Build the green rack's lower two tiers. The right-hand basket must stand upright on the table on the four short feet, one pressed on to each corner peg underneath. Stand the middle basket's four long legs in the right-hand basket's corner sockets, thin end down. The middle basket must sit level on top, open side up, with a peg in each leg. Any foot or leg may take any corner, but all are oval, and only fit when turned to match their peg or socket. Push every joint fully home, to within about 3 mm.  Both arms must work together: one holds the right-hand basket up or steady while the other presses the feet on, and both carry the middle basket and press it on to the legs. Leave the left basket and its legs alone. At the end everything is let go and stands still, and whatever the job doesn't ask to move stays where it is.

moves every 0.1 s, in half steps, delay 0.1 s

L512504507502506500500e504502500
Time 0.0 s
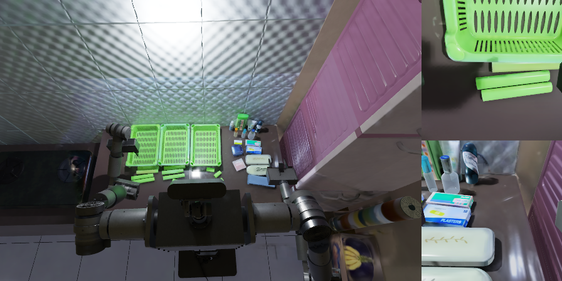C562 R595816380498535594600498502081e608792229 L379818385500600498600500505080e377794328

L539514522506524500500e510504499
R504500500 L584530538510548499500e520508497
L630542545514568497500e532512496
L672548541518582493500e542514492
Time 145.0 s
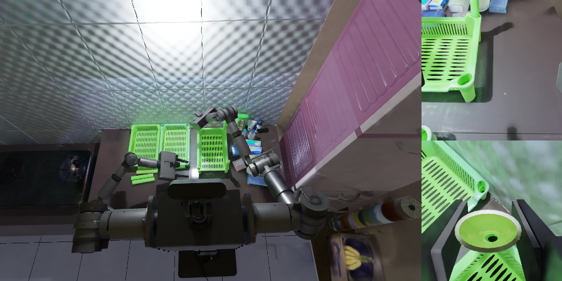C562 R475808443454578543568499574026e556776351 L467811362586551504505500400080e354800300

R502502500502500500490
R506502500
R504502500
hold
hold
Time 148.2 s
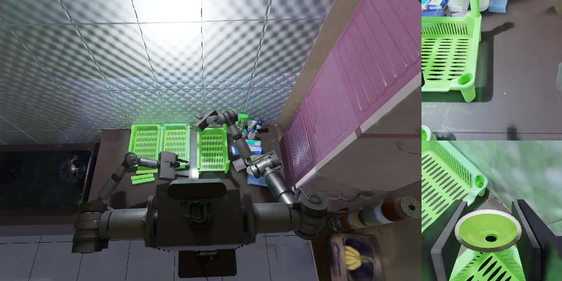C562 R476813442454577544567498574026e559779350 L467811362586551504505500400080e354800300

R502506500
R502504500
R502504498
R502506498
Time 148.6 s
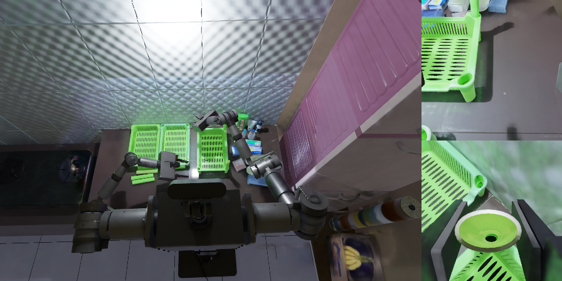C562 R476813442454577544568498574026e559780349 L467811362586551504505500400080e354800300

R502504500
R502504498e510500504
R502506498e510500504
R504504500
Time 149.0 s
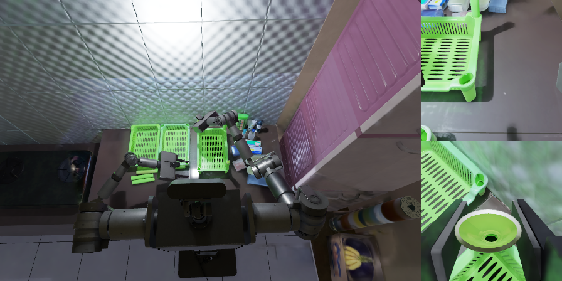C562 R476814442453576545567498574026e560780349 L467811362586551504505500400080e354800300

R500500500
R498496502
R498494502
R498494504
R498496502
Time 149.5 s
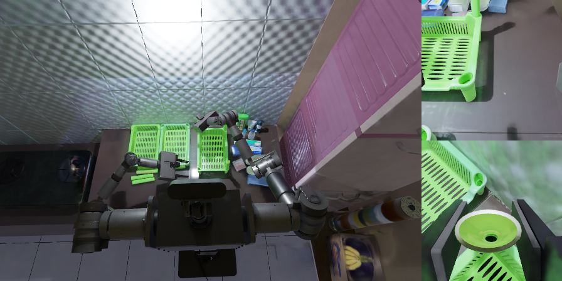C562 R476814442454577545568498574026e561780350 L467811362586551504505500400080e354800300

hold
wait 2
R500500502500500500517
R500500500500500500517
R500502500500500500510
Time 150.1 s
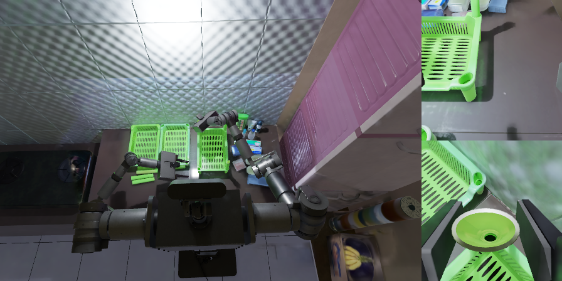C562 R477814442454577544568498574037e561780350 L467811362586551504505500400080e354800300

hold
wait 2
R500478500
R500460500
R500442502
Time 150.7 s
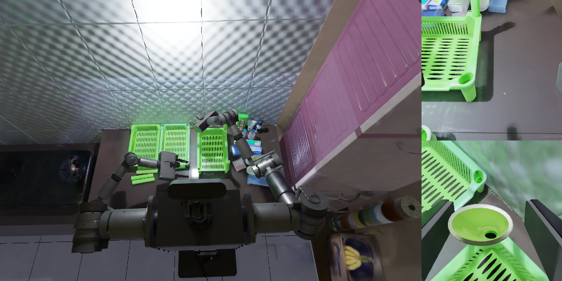C562 R477813442454578544568498574042e560779350 L467811362586551504505500400080e354800300

R500430502
R498440504
R498456504
R500478502
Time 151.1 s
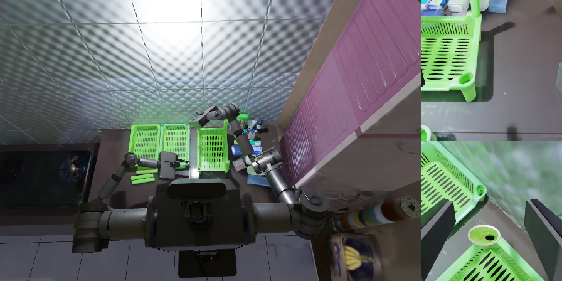C562 R477801442454577544568498574042e560775354 L467811362586551504505500400080e354800300

R500492502
hold
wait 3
L498508508506498500500e501502490
L491528526522492501500e498508468
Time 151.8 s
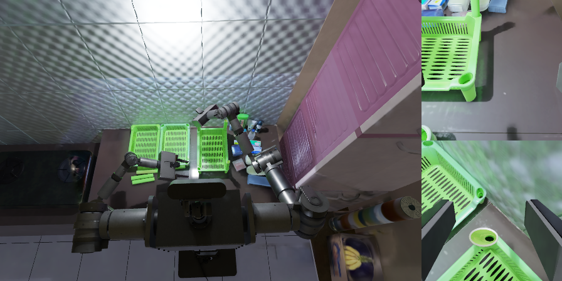C562 R477799442454577544568498574042e560774354 L467811363586551505505501400080e354800299

L478550545538484506500e493512438
L459568552551480513500e492514416
L441572549561480519500e491512397
L426570538563482527500e489506391
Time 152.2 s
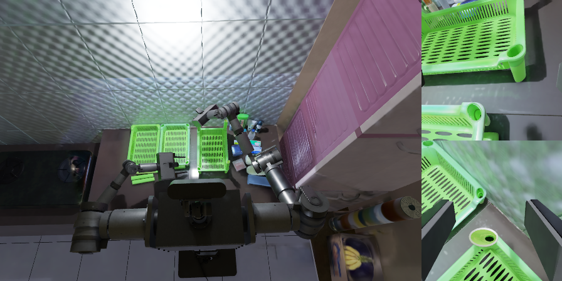C562 R477799442454577544568498574042e560774354 L460822374580550533516536408080e353802287

L423558522560486533500e491498393
L428544504554490533500e491494403
L442528497543494528500e492490423
L467520488523496517500e496492454
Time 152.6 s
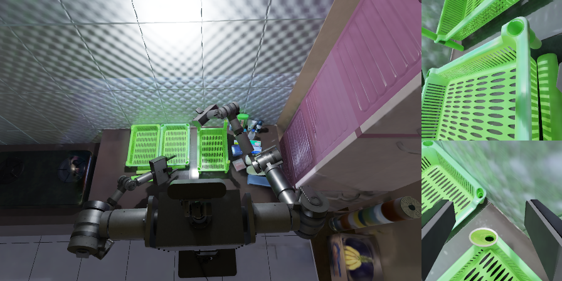C562 R477799442454577544568498574042e560774354 L445832380564545562510576435080e351802268

L488510491508498506500e499496480
L498504496
hold
hold
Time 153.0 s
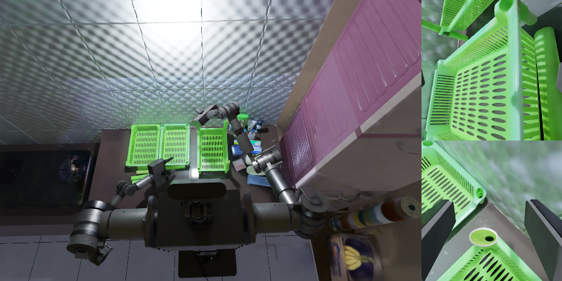C562 R477799442454577544568498574042e560774354 L442834379561543566506581441080e350802262

hold
L501504510
L503510522
L505510526
L505506518
L501510518
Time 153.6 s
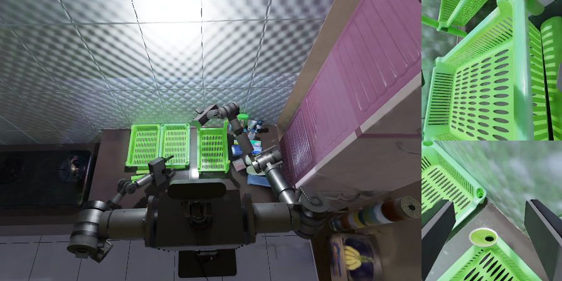C562 R477799442454577544568498574042e560774354 L441836383560544566506581441080e350802266

L497516522
L495512516
L497508514
L499510516
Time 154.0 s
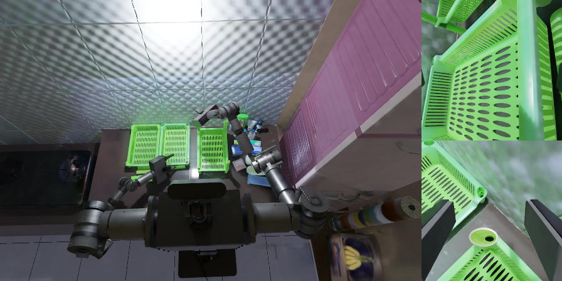C562 R477799442454577544568498574042e560774354 L441838386561544567507581441080e350802270

L499512510
L500512504
L500510502494500500500
L498508500488500499500
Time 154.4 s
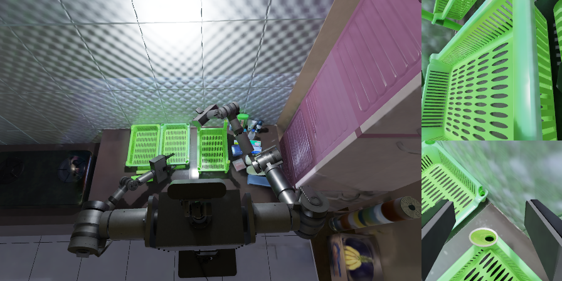C562 R477799442454577544568498574042e560774354 L441840388561544566506580441080e349802272

L500508500478500497500
L500510498470500497500
L501506490470500497500
L503506480470500497500
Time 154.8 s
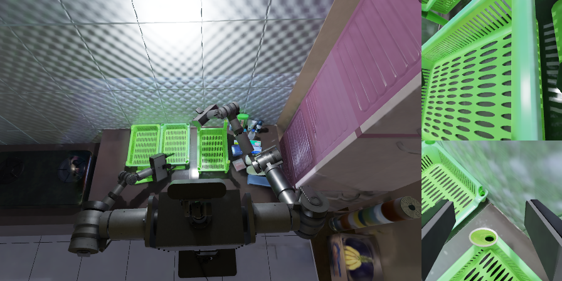C562 R477799442454577544568498574042e560774354 L441841388562553558508569428080e350802277

L503506486480500499500
L503506486484500499500
L503508476478500497500
L500500500500500500500
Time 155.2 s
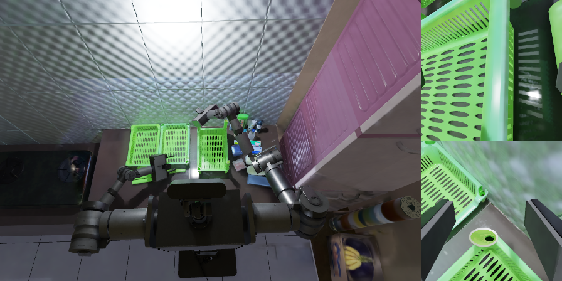C562 R477799442454577544568498574042e560774354 L441843384563561548509555417079e351802280

L500500500500500500500
L503508484490500498500
hold
hold
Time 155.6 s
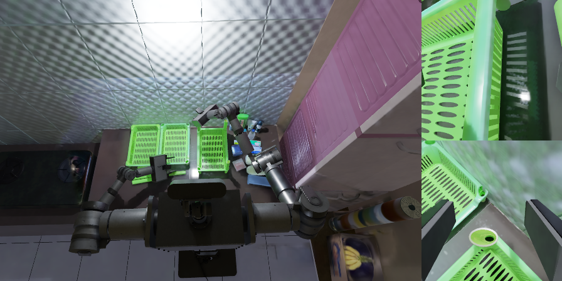C562 R477799442454577544568498574042e560774354 L442844383563562546510552415080e351802280

hold
hold
L500486500
L500472500
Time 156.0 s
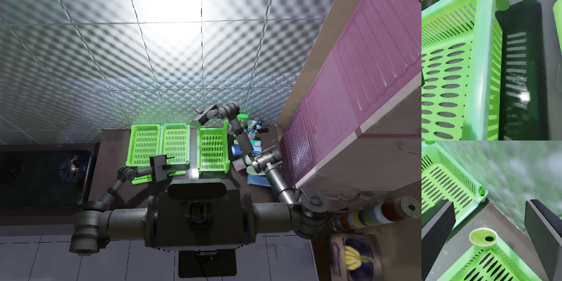C562 R477799442454577544568498574042e560774354 L442844382563563545510552415080e351802281

L500448502500500500460
L500432502500500500460
L500454504514512509478
L500486504525524517494
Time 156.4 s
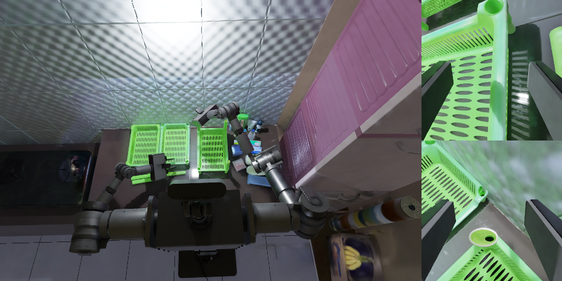C562 R477799442454577544568498574042e560774354 L442834382564563545507553415043e349801283

L500500502539538528500
L498500500550550537500
L496502498552552539500
L496502500552552539500
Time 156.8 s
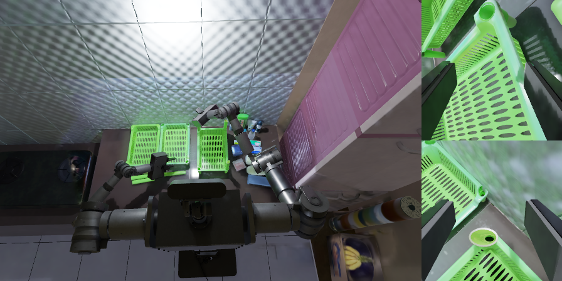C562 R477799442454577544568498574042e560774354 L443833382564562545470574440040e341796289

L496502500552552539500
L496500502554554539500
L496502502552552539500
L494502502552552539500
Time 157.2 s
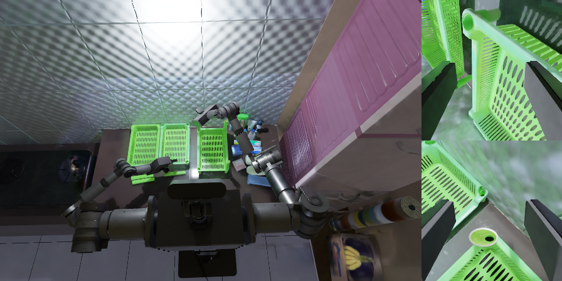C562 R477799442454577544568498574042e560774354 L443833382564562545433574493040e332787297

L496498502541540530500e472456539
L494498502529528523500
L498498500515516511500
hold
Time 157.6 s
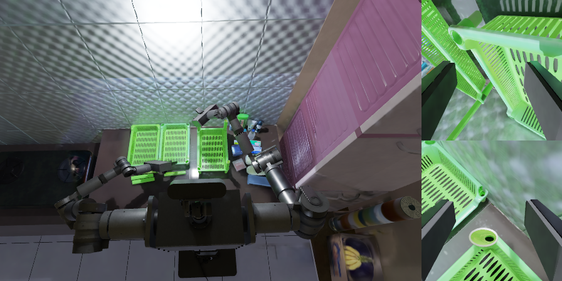C562 R477799442454577544568498574042e560774354 L442833382563563545423555531040e327779304

hold
hold
hold
L500500502502502502500e504502502
L504502500504508508500e508504506
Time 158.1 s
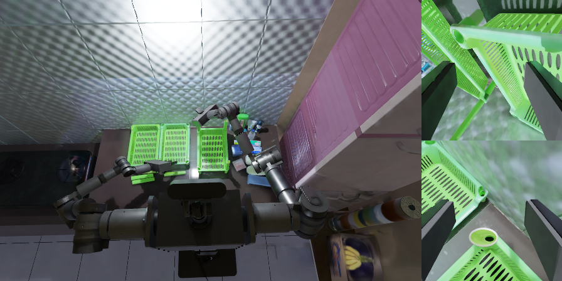C562 R477799442454577544568498574042e560774354 L442833382564562545423554533040e327779305

L508504496507516516500e513506515
L512502495511526523500e519508523
L514500491513532527500e523508527
L516496491515536527500e524508531
